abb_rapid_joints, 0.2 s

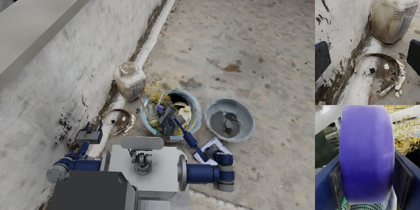R joints -68 86 52 -82 -5 51 -19, 587 -97 253, 75 20 -63, 63 -53 57, 35. L joints -43 -90 109 -145 31 34 -21, 384 394 367, 93 0 -38, 1 -100 3, 86. Camera -182 -49 1554, 53 0 -85, 3 -100 2
T_ROB_R: MoveAbsJ [-67.7,85.7,52.3,-82.0,-4.7,50.7,-19.0], vmax, fine, tool0;
T_ROB_R: g_MoveTo 35.4;
T_ROB_L: MoveAbsJ [-42.8,-89.6,108.5,-145.5,31.4,33.5,-21.4], vmax, fine, tool0;
T_ROB_L: g_MoveTo 86.0;

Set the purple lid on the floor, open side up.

T_ROB_R: MoveAbsJ [-67.6,85.7,52.3,-82.0,-4.6,50.9,-19.0], vmax, fine, tool0;
T_ROB_R: g_MoveTo 0.0;
